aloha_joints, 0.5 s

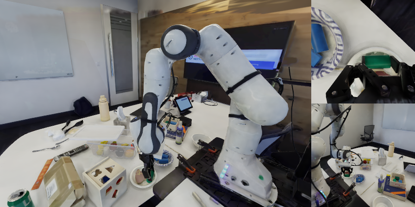R joints 31 43 -2 -138 2 166 -10, 324 177 30, -22 -14 -97, -59 80 2, 60. Camera -94 563 658, 68 -65 -34, -68 -73 3
[0.544, 0.753, -0.033, -2.411, 0.040, 2.901, -0.175, 0.68]

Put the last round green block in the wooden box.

[0.479, 0.458, -0.109, -2.590, 0.016, 2.815, -0.269, 0.22]
